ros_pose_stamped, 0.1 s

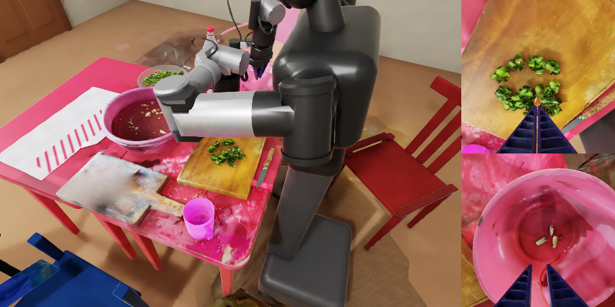R 245 -356 158, 12 -5 -99, -37 -93 0, 19. L 253 -24 123, -1 0 -100, -74 -67 1, 4. Camera -8 623 793, 24 -62 -75, -93 -37 1
right_pose: {position: {x: 0.2454, y: -0.3557, z: 0.1576}, orientation: {x: 0.980, y: -0.190, z: 0.061, w: 0.011}}
right_gripper: {position: 0.0188}
left_pose: {position: {x: 0.2532, y: -0.0241, z: 0.1235}, orientation: {x: 0.914, y: -0.407, z: -0.002, w: 0.003}}
left_gripper: {position: 0.0037}

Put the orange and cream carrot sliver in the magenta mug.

right_pose: {position: {x: 0.2454, y: -0.3557, z: 0.1576}, orientation: {x: 0.980, y: -0.189, z: 0.061, w: 0.011}}
right_gripper: {position: 0.0198}
left_pose: {position: {x: 0.2522, y: -0.0171, z: 0.1246}, orientation: {x: 0.914, y: -0.406, z: -0.002, w: 0.002}}
left_gripper: {position: 0.0000}
